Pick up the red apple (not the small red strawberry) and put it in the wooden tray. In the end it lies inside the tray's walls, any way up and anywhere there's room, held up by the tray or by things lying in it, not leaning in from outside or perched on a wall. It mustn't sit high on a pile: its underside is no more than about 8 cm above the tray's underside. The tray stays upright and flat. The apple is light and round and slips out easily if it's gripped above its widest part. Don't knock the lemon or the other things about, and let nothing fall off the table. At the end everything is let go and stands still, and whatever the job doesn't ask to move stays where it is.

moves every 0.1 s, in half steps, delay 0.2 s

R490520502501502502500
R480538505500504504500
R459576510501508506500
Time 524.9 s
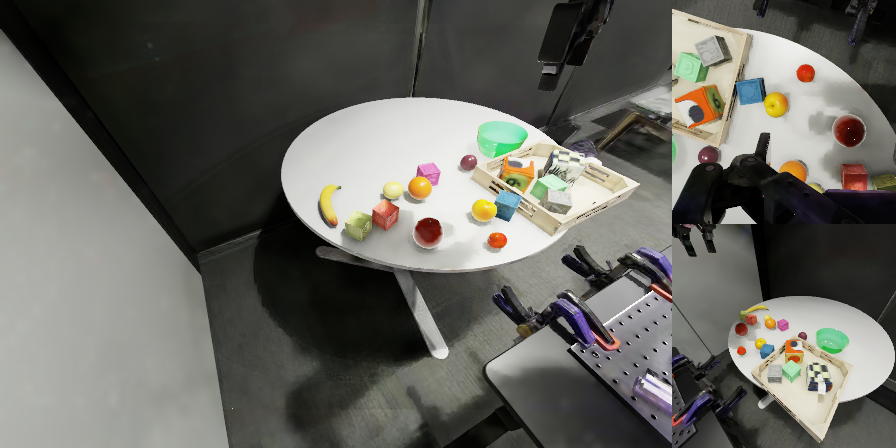C546 R579545359514599500425510435088e636451262

R442604512501512506500
R424634513499514507500
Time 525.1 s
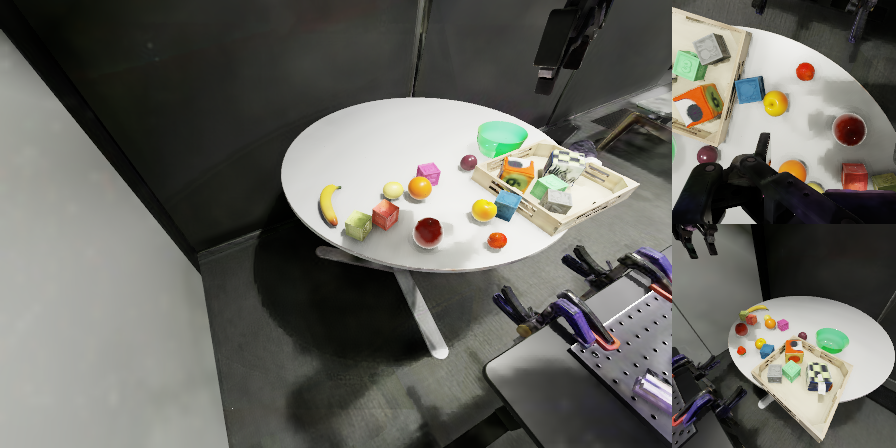C546 R576550360512599501424509436088e634451265

R415650516499514507500
R409660518498514510500
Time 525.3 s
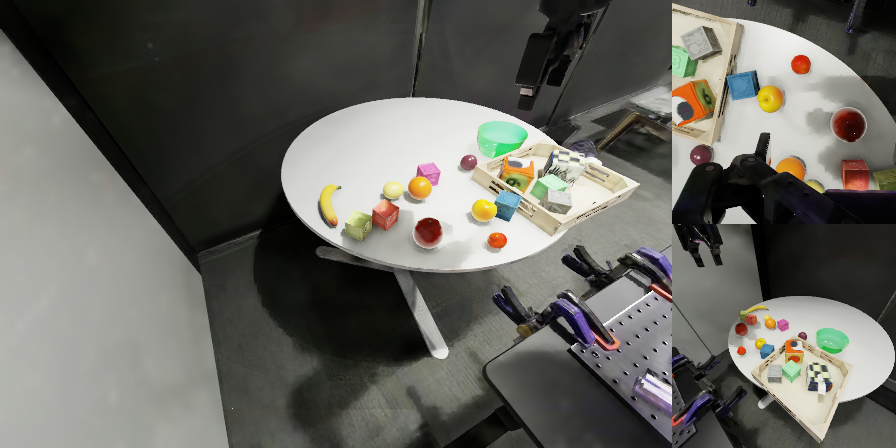C546 R573557361511599501422509438088e632451269

R408664521498516510500
R412664519498516510500
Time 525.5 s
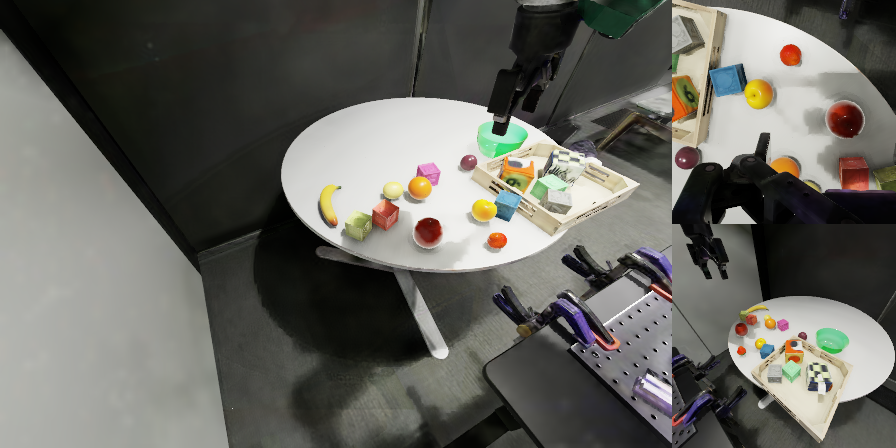C546 R567569362509600501420507440088e627451276

R414666520500516509500
R422666521499514507500
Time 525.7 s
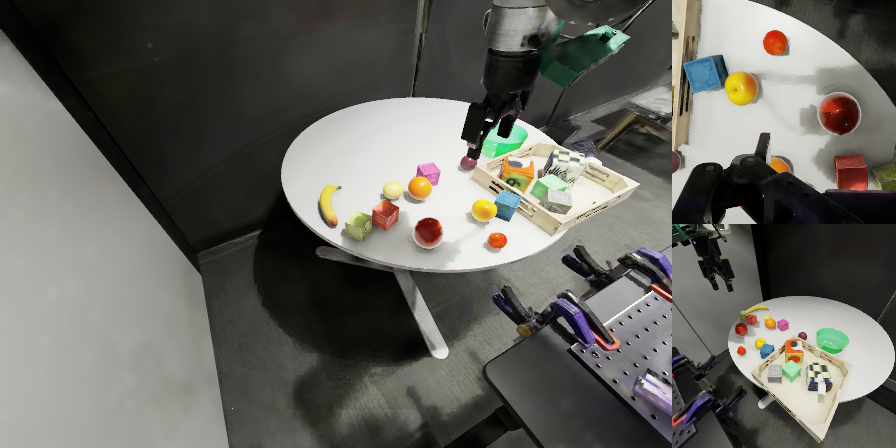C546 R561581363506600500418505443088e622453285

R428668525501514506500
R440656523501512506500
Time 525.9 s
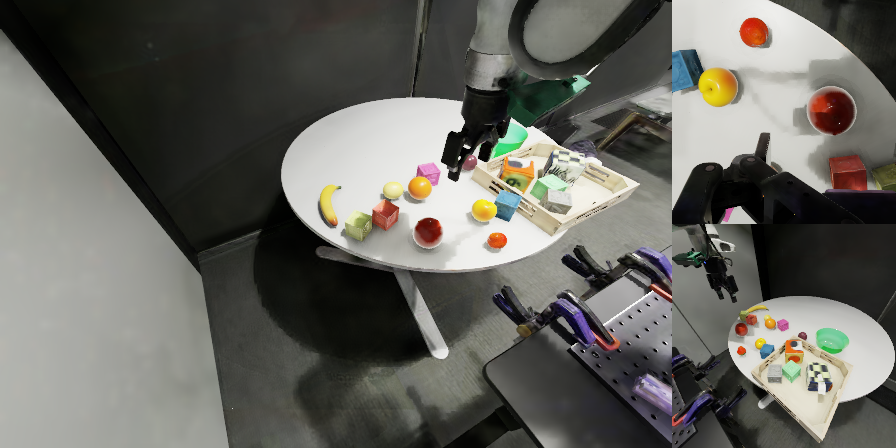C546 R555594363503600500416503446088e616456293

R454642524500512504500
R470608521501508502500
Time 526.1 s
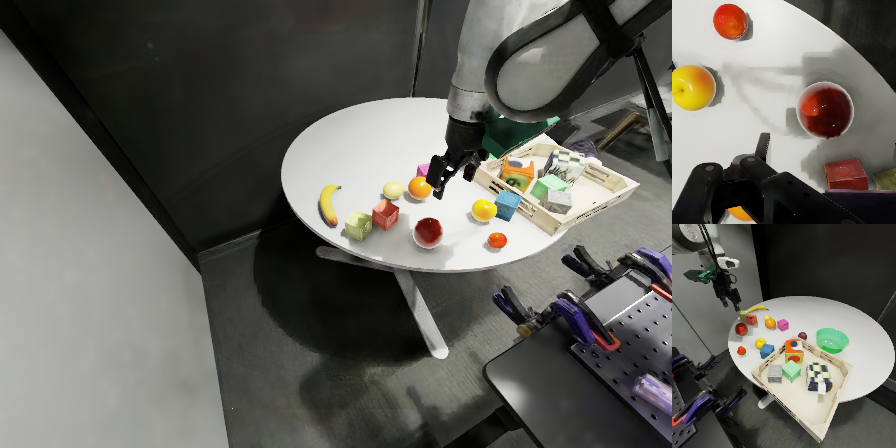C546 R551606364501600500414501448088e611461302

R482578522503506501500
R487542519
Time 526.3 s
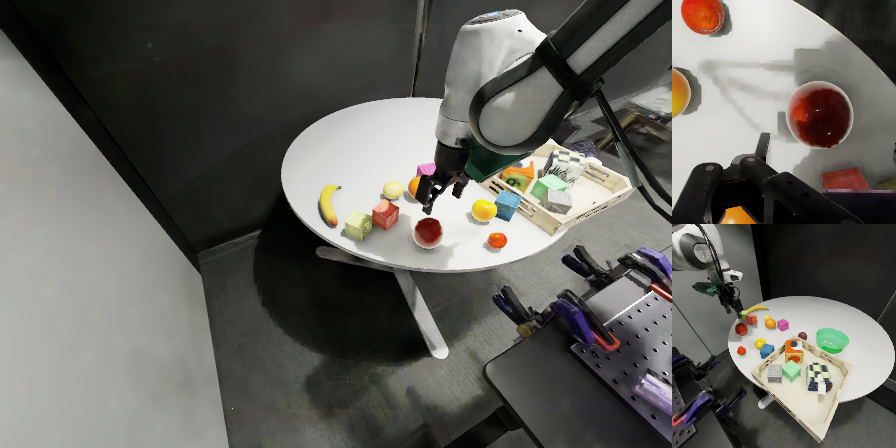C546 R549616364500600498413499450088e606466308

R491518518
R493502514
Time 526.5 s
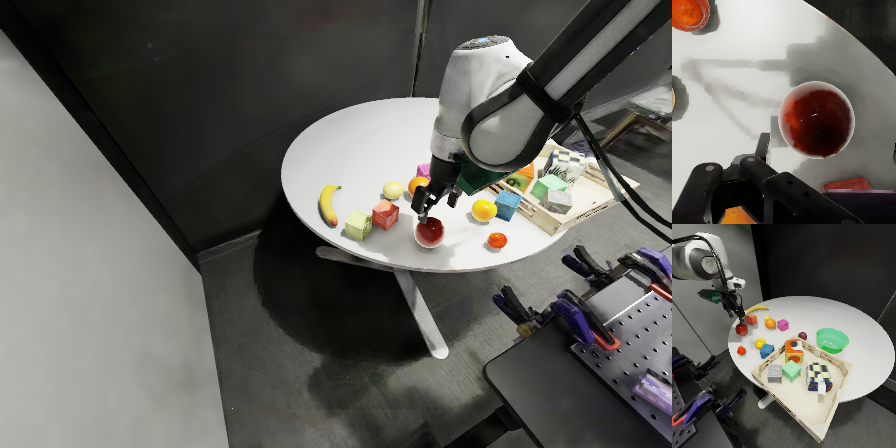C546 R548621364499600498413499451088e604468311

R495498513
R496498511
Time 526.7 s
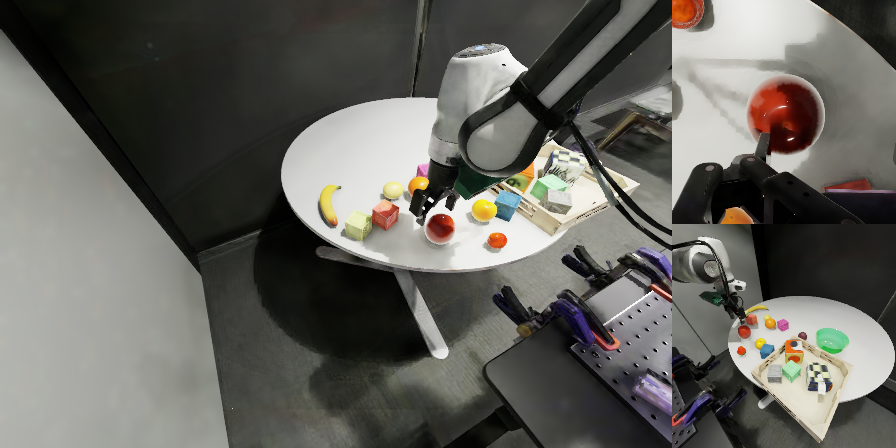C546 R548621365499600499413499452088e603469312

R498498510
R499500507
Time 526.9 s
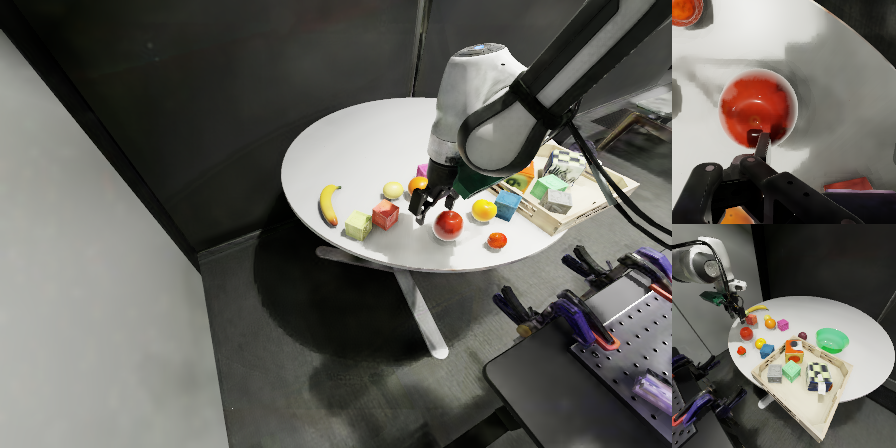C546 R547621365499600499412499452088e603469312

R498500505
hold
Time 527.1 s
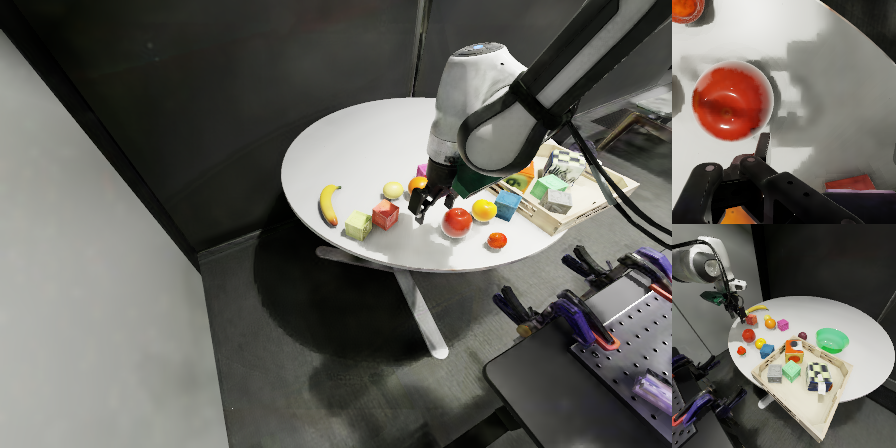C546 R547621366500600500412500452088e603469312

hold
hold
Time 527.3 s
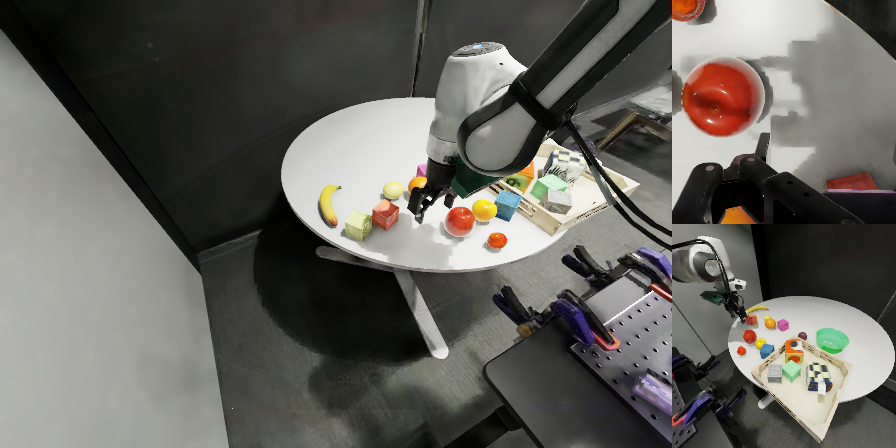C546 R547621366500600500412500452088e603469312

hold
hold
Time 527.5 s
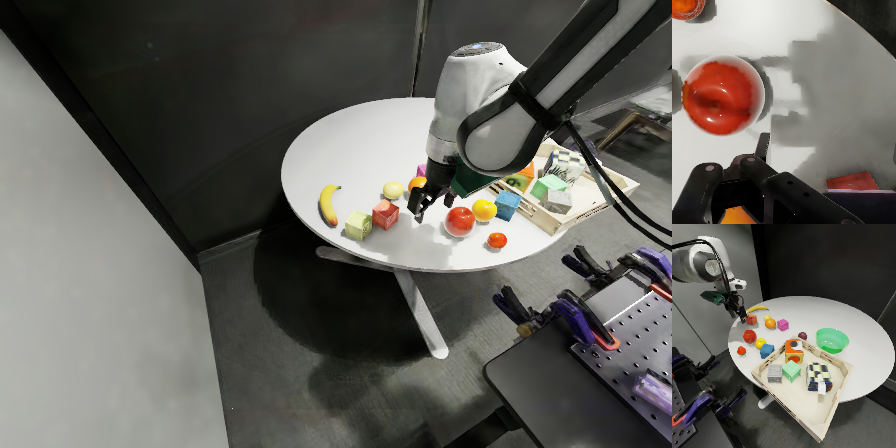C546 R547621366500600500412500452088e603469312

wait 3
R515502504500484500500
R530502508500470500500
R543504513498458501500
R553506515498452501500
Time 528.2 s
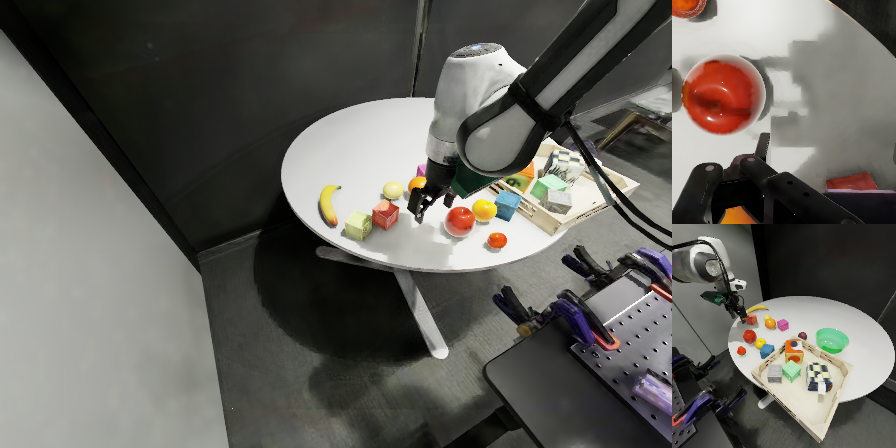C546 R549621367501600501416501445088e603470313

R556506511498448501500
R552504507499446503500
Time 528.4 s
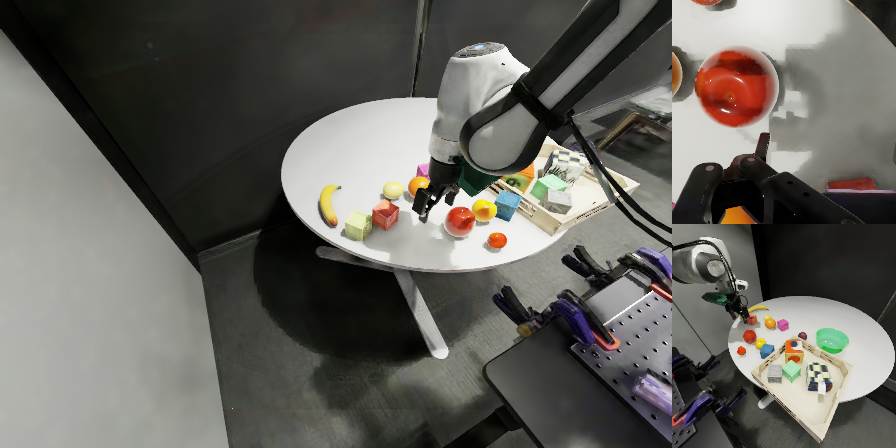C546 R553622370502600501423502436088e605470314

R547504502497446504500
R547502500497446504500
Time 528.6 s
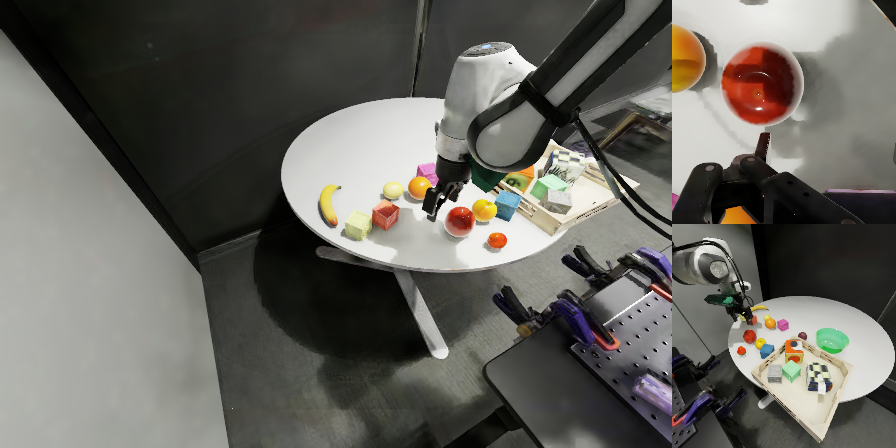C546 R557623371502600501432502427088e607470315

R547502502497446504500
R547500502498446505500
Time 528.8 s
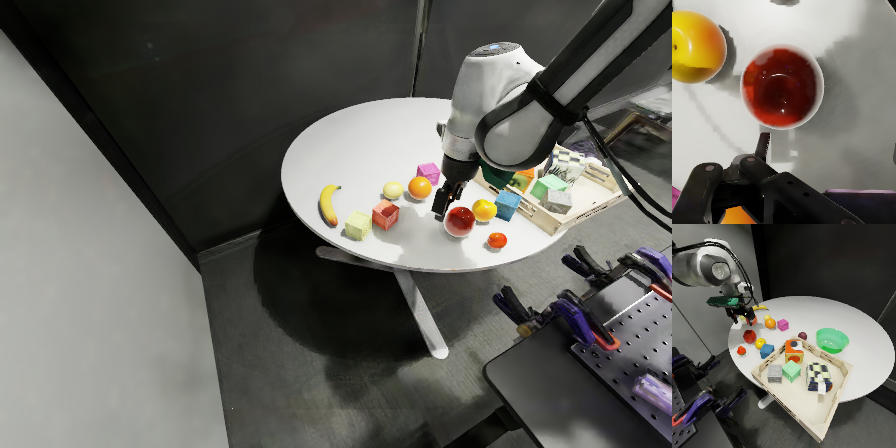C546 R560623372502600500442501419088e609470316

R547500502500446504500
R547500502500446504500
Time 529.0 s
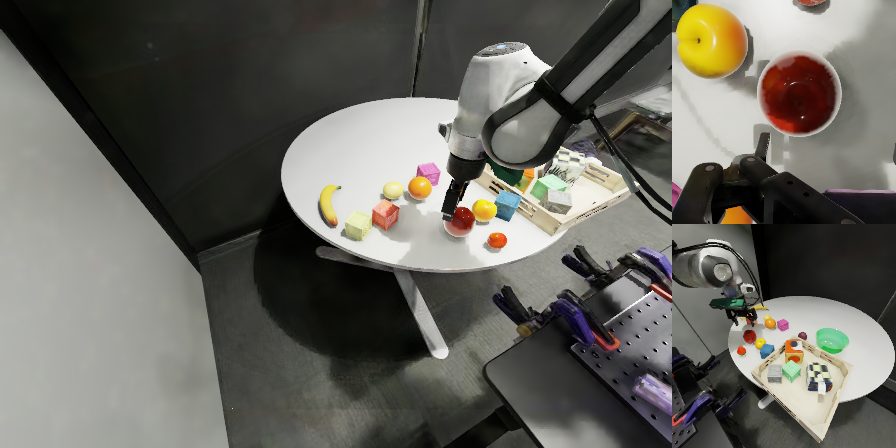C546 R563624373502600500450501413088e611470317

R532524498500460504500
R516542492500474504500
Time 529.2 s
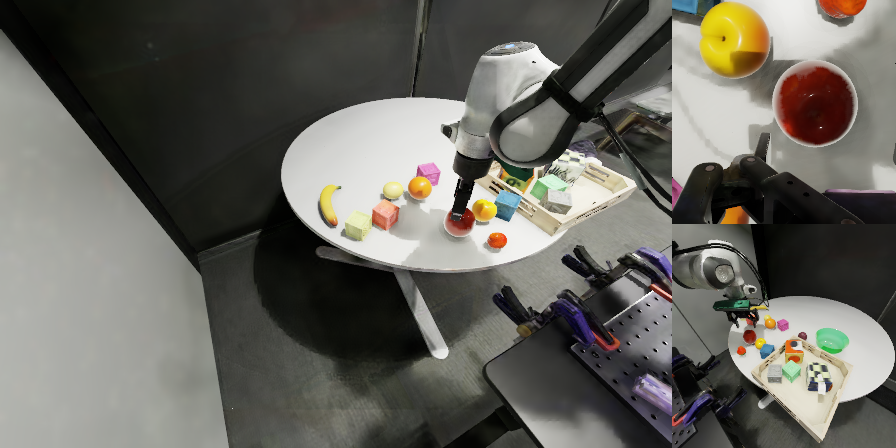C546 R568624374502600500464501407088e614470319

R504554489498486505500
R498544490497492504500
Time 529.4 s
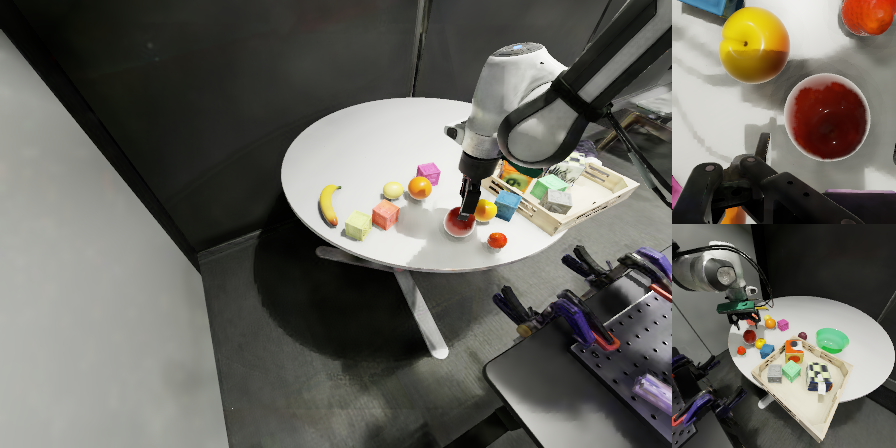C546 R569626375502600501469501405088e614471320

R498540496499494503500
R497532504
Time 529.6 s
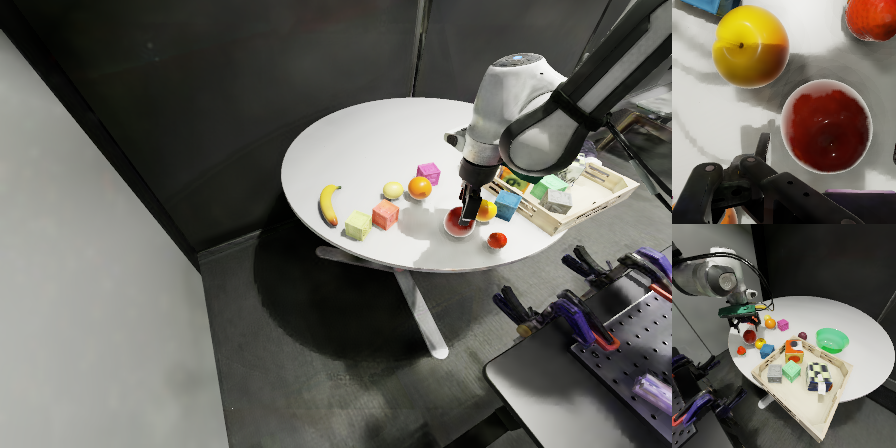C546 R569631373501600499470499405088e613473323

R496530506
R495526504
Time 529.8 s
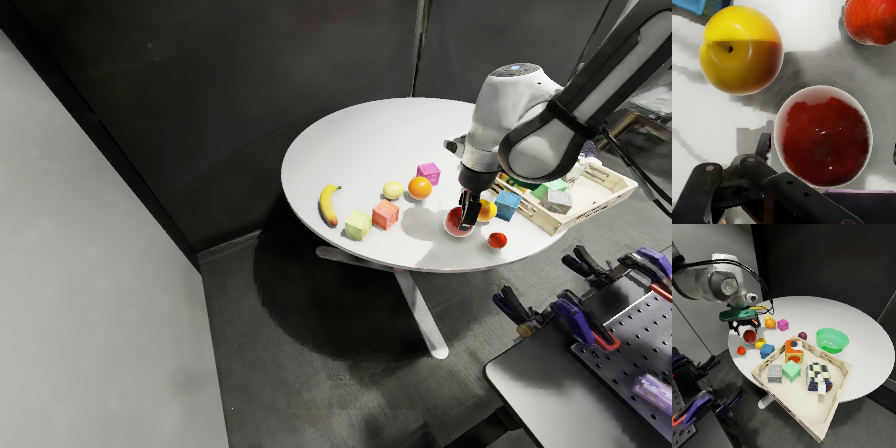C546 R570633373501600499471499404088e613474324

R494524505
R494522505
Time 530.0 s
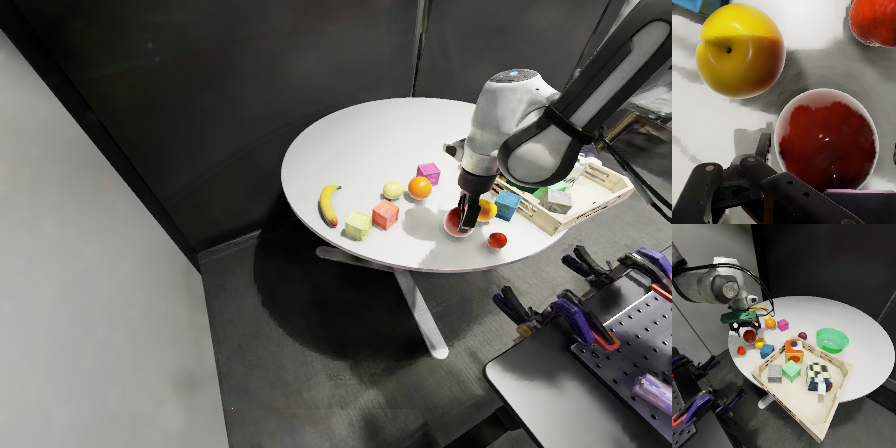C546 R570636373501600499471499404088e612476325

R495520504
R495520504
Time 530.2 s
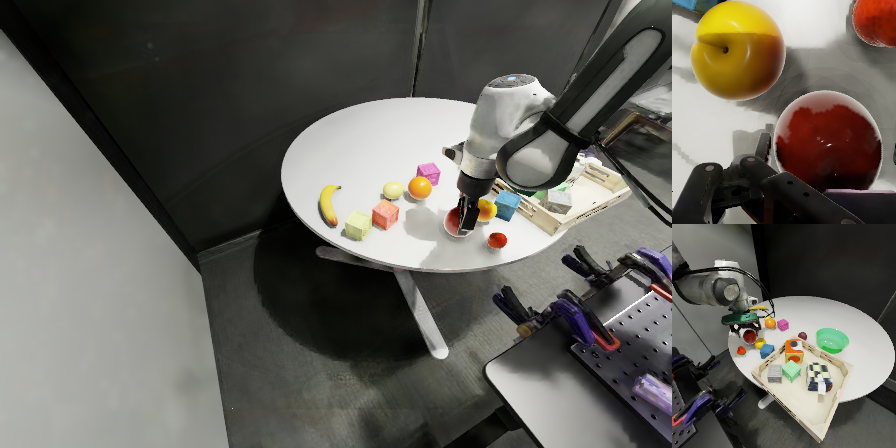C546 R569637373501600499472499404088e611477326

R495516504
R495510504
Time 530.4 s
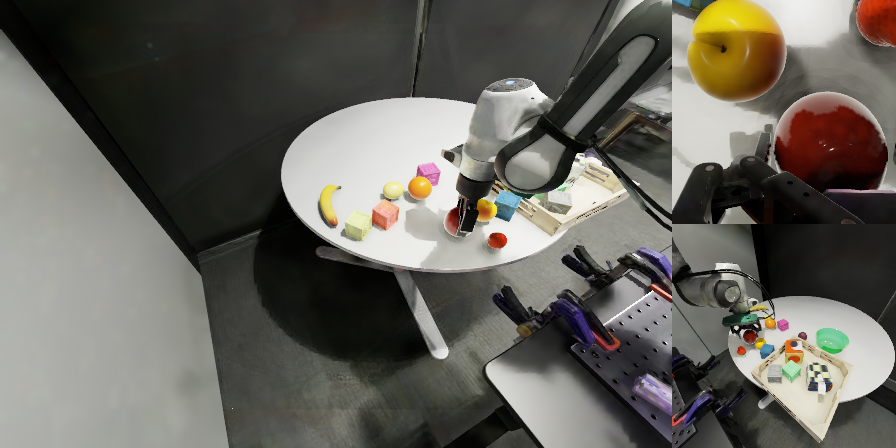C546 R570639373501600499472499404088e611478327

R495504504
R495500504
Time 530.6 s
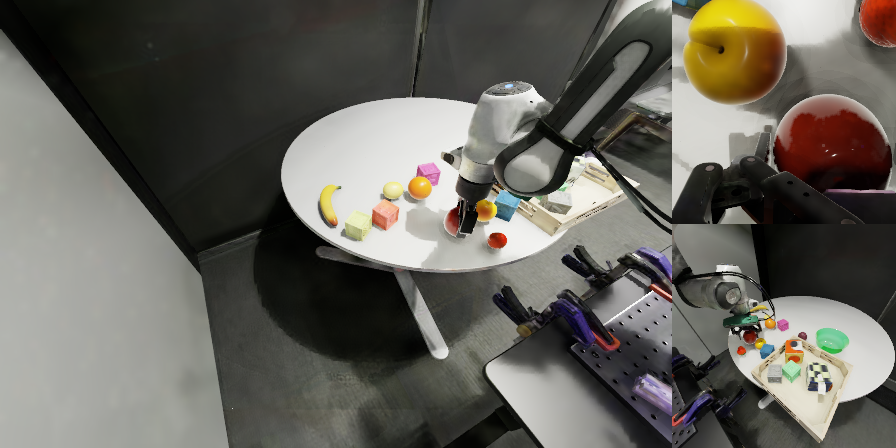C546 R570640373501600499472499404088e610479327

R495498503
R496498502
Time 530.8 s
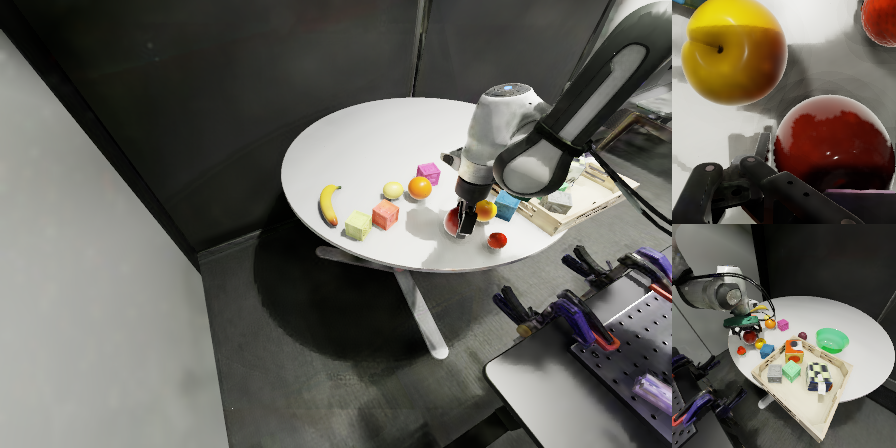C546 R569640373501600499472499404088e610479328

hold
hold
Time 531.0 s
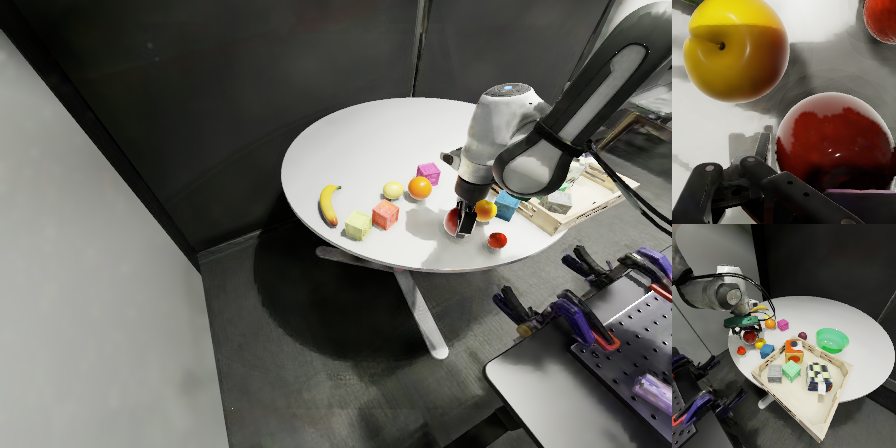C546 R569640373500600500472500404088e610479328

hold
hold
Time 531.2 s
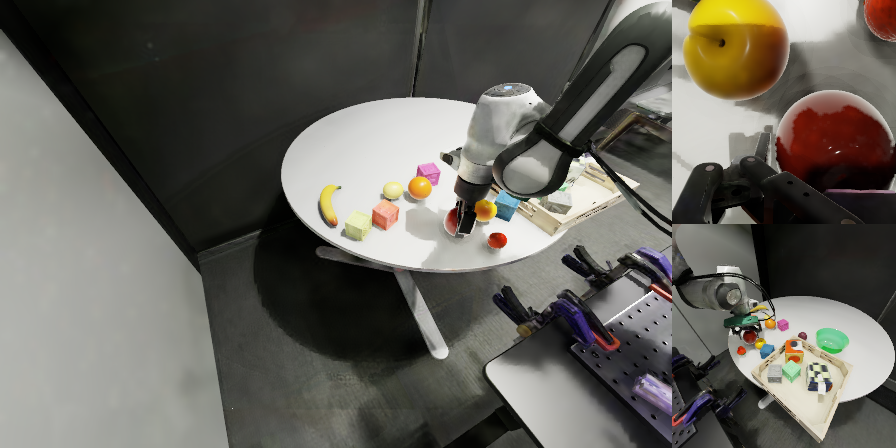C546 R569640373500600500472500404088e610479328

R501498497500500500460
R501498497500500500460
R501498497500500500460
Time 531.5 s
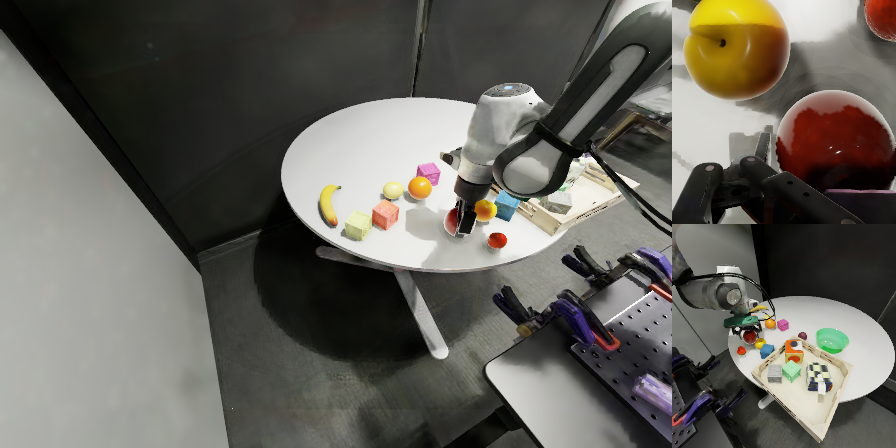C546 R569640373500600500472500404086e610479328

R501498497500500500460
R501500497500500500460
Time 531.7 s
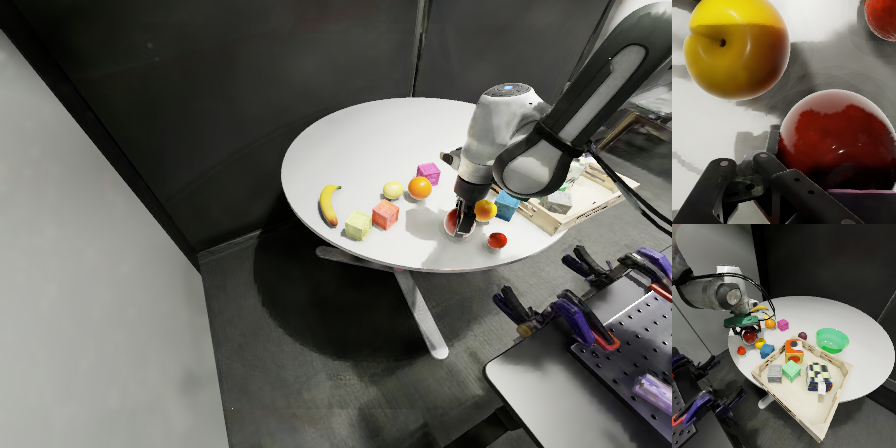C546 R569640373500600500472500404073e610479328

R501500497500500500460
R501482497500500500460
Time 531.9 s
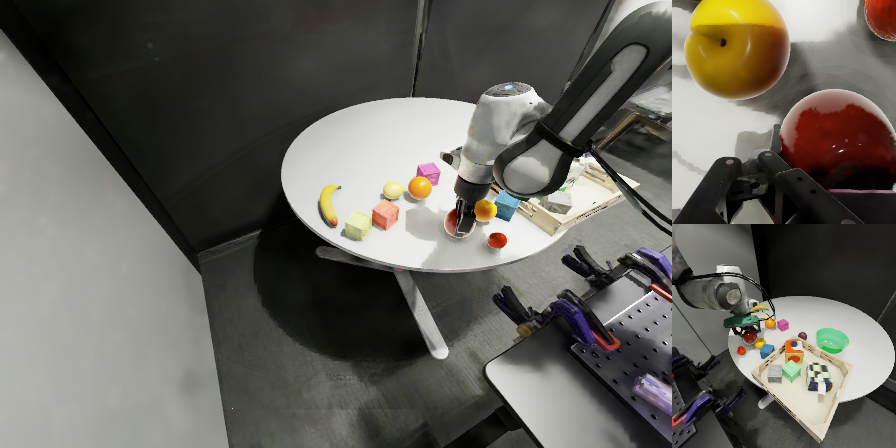C546 R569639373500600500472500404072e610479327

R501464497
R501424497
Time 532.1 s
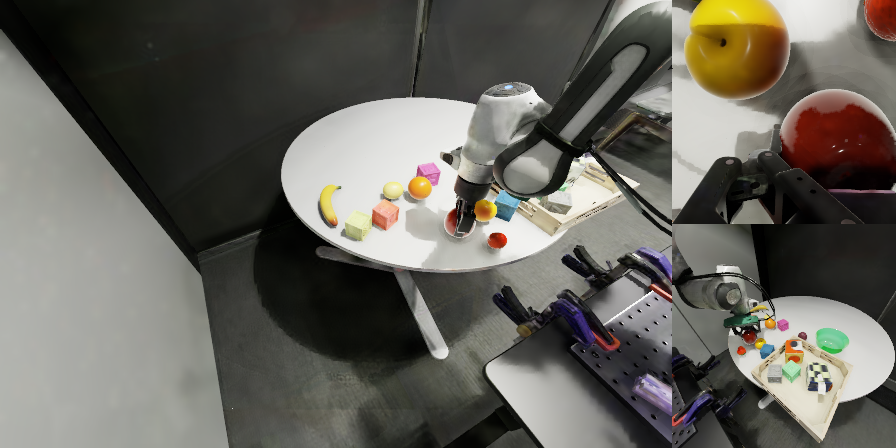C546 R569639373500600500472500404072e610479327

R502388495
R519350493497504499490
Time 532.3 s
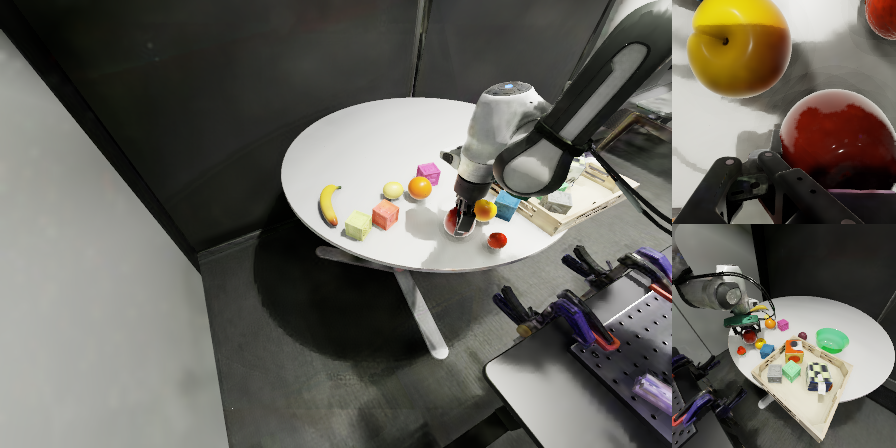C546 R568636375500600501472501404072e611477326

R539326493496508497490
R586340500496514497490
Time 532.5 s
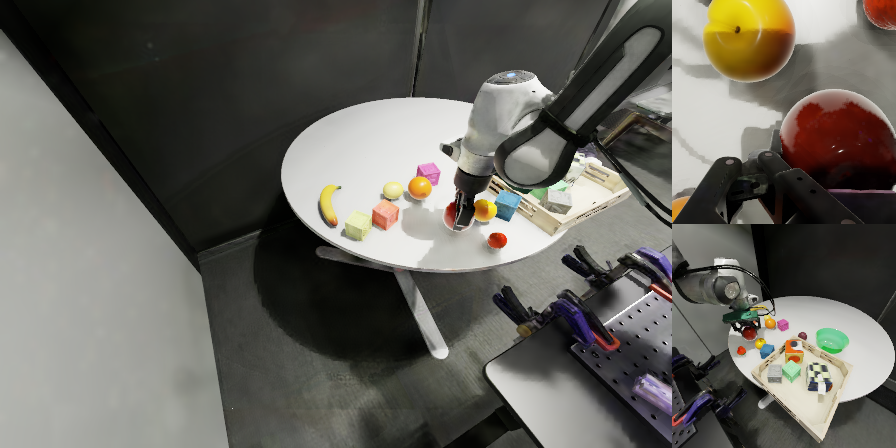C546 R567627376499600502470501405072e614472321

R625366503496520497490
R660414507496526500490
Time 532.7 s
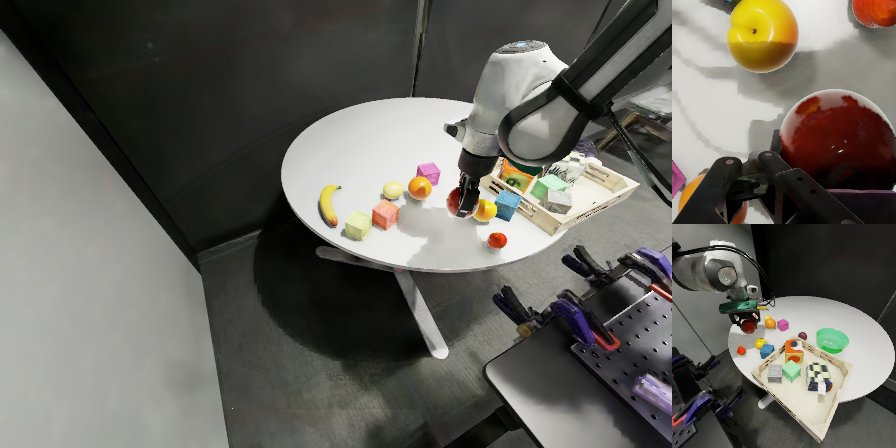C546 R570618377499600502467501406072e618467316

R674452509496528500490
R675478511494532501490
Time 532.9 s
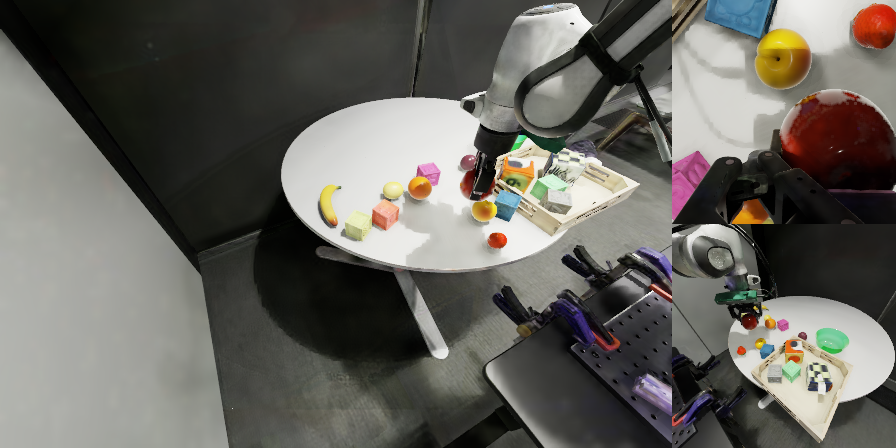C546 R580610380500600502460502408072e622462310

R672490515494534501490
R666492520496536502490
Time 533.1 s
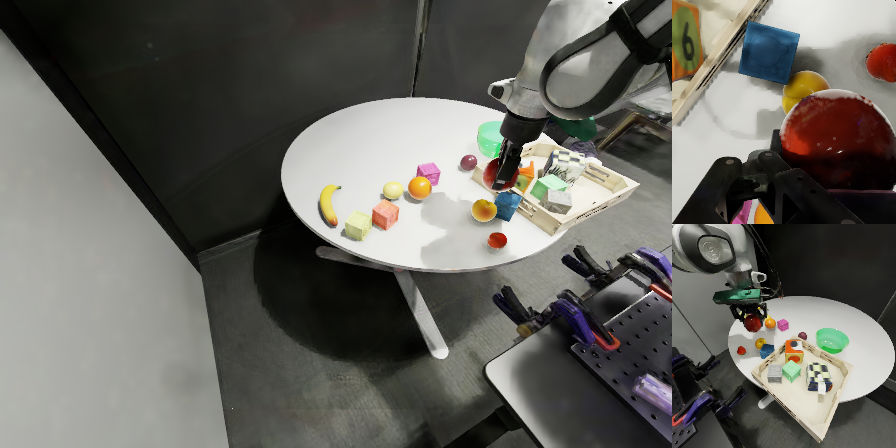C546 R594608382500600502452502412072e626460307

R662490521496536502490
R659488525497536504490
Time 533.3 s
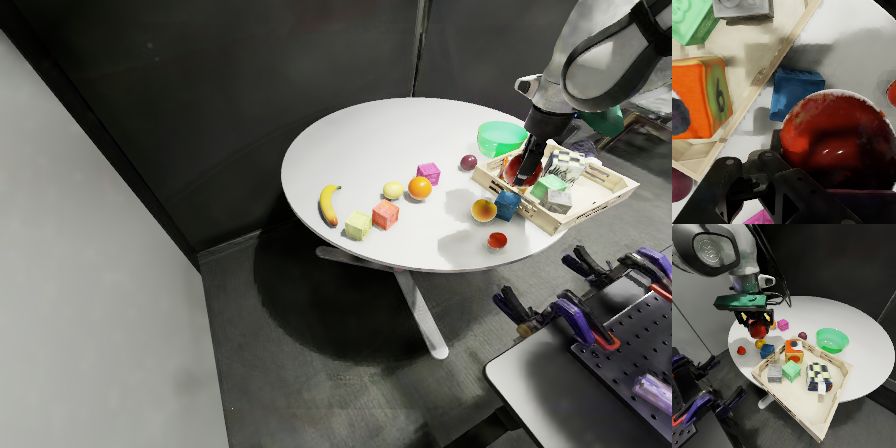C546 R607608384501600501443501418072e630459307

R659488528497536504490
R658486532499536503490
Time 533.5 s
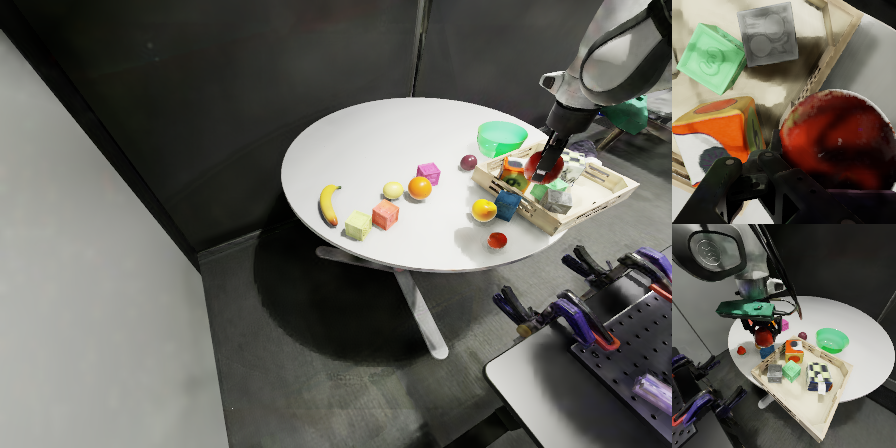C546 R624609387501600501433501426072e634459307

R657488535497534504490
R655498538497532504490
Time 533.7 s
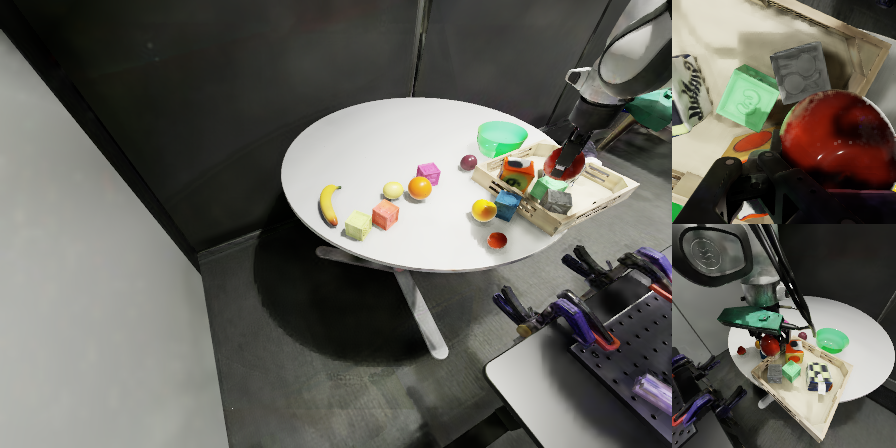C546 R633608389502600502427502431072e636459307

R653510539495530504490
R625540537494528505490
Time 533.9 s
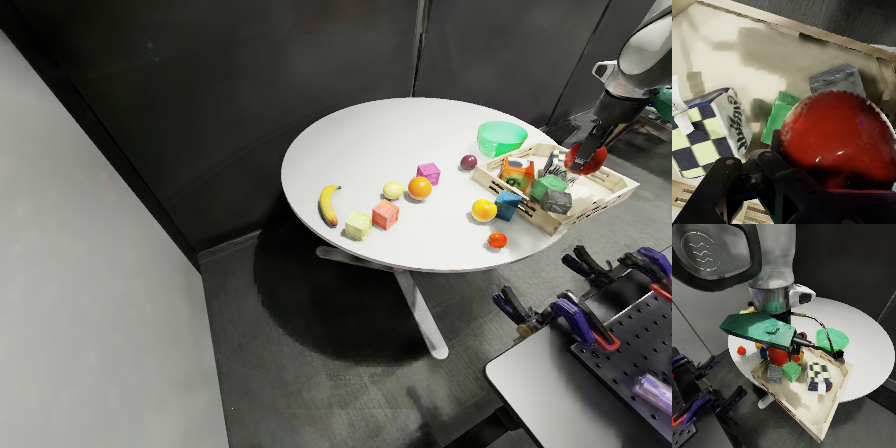C546 R646607391502600502421503439072e639460307

R600564530494524507490
R555572523494516507490
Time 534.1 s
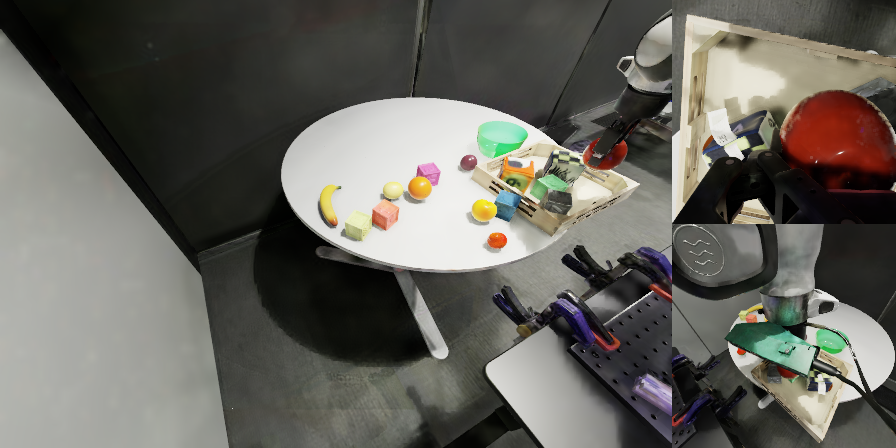C546 R658607394503600502416504446072e642461310

R524570518496508506490
R505546515
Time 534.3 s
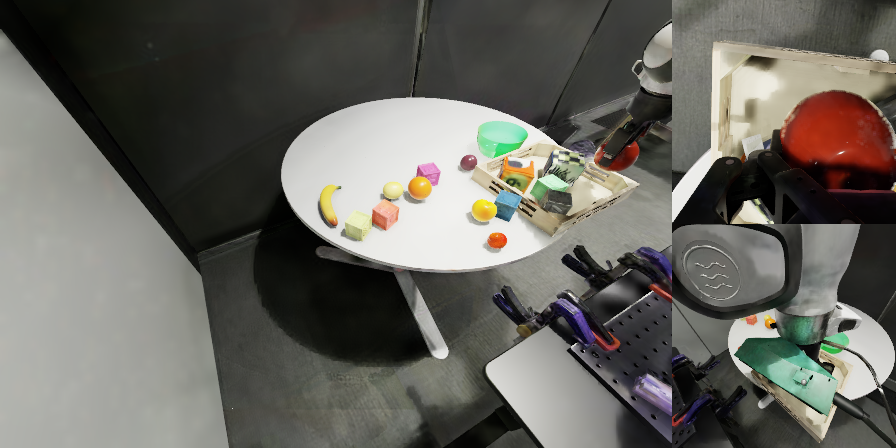C546 R665612395502600501413502451072e645464314

R498526514
R497508512
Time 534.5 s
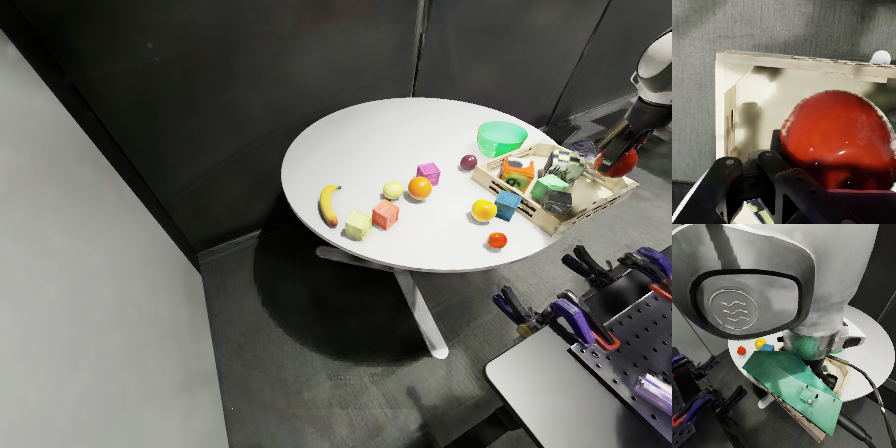C546 R665617395502600500412502452072e646467317

R497500512
R498498510
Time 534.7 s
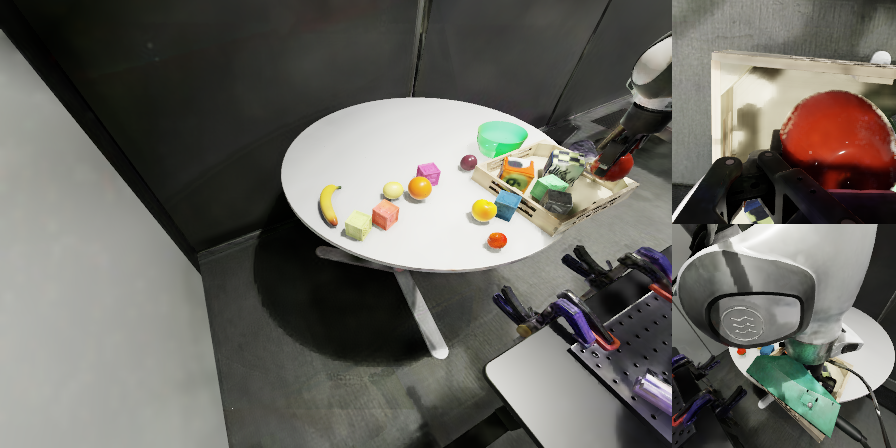C546 R665619395502600500412501452072e646468319

R497500508
R496500506
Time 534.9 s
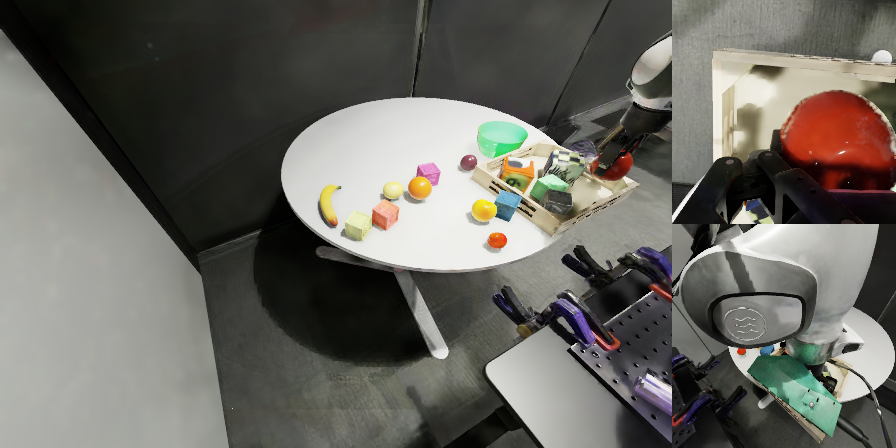C546 R666618396502600500412501452072e646468319

R496502502
R496502500
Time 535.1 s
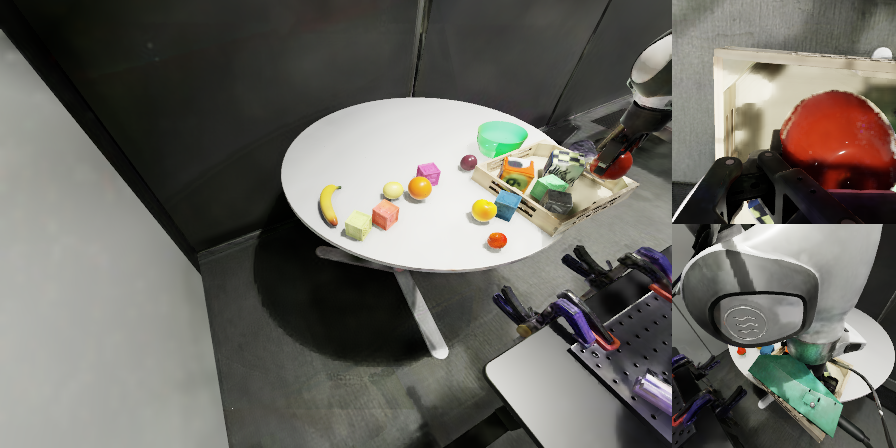C546 R666618397501600501412501453072e646468319

hold
hold
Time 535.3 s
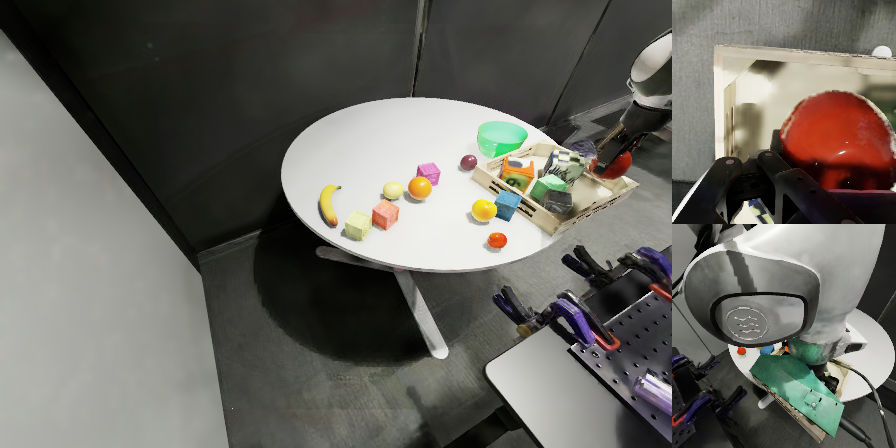C546 R665618397501600501412501452072e646468319

hold
hold
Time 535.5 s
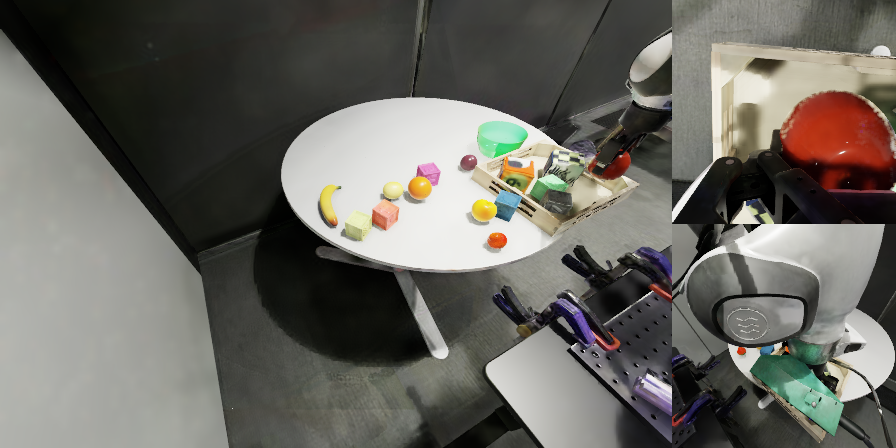C546 R665618397500600501412500452072e647468319

hold
hold
